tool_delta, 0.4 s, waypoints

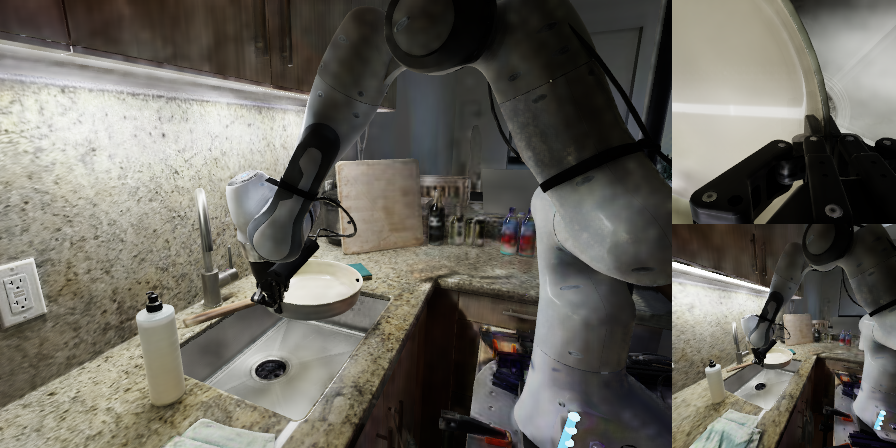R -145 401 758, 11 96 27, -47 29 -83, 7. Camera 476, 0 25 97, 100 2 0

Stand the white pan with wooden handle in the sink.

R507541631501504500494
